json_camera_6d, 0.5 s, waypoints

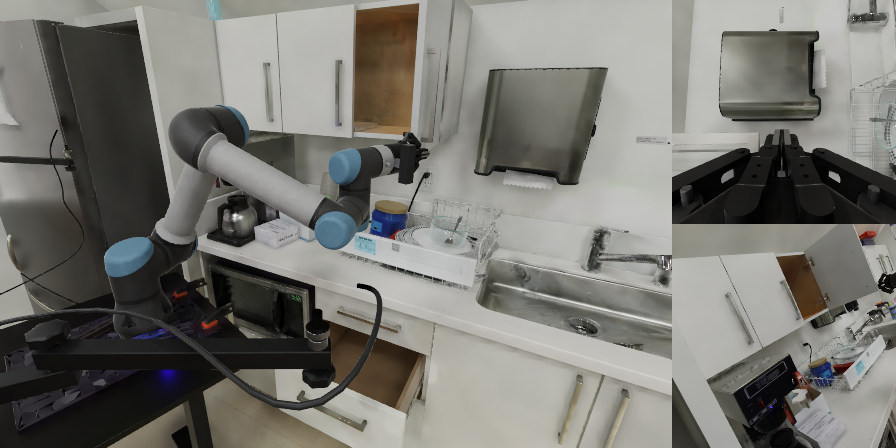R 236 -192 944, 77 -23 59, -1 93 37, 1. Camera 657, 0 -93 -37
{"arm": {"position": [0.236, -0.192, 0.944], "rotation": [0.634, 0.289, -0.717, -0.008, 0.930, 0.367], "gripper": 0.001}}

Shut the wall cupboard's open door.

{"arm": {"position": [0.138, -0.220, 1.015], "rotation": [0.670, 0.271, -0.691, 0.000, 0.931, 0.365], "gripper": 0.000}}
